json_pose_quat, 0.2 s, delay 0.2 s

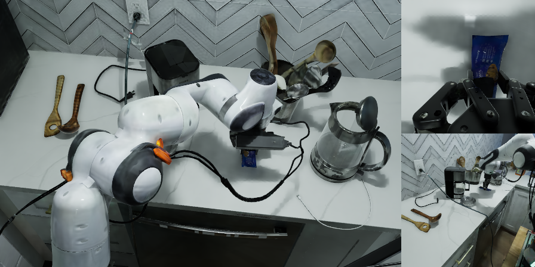R 580 -318 34, 1 1 -100, -12 99 1, 45. Camera -186 -279 1090, 61 10 -79, 16 -99 0
{"arm": {"position": [0.580, -0.318, 0.034], "rotation": [0.006, -0.059, 0.998, 0.006], "gripper": 0.045}}

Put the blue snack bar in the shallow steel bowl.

{"arm": {"position": [0.528, -0.201, 0.077], "rotation": [-0.001, 0.093, 0.996, 0.001]}}
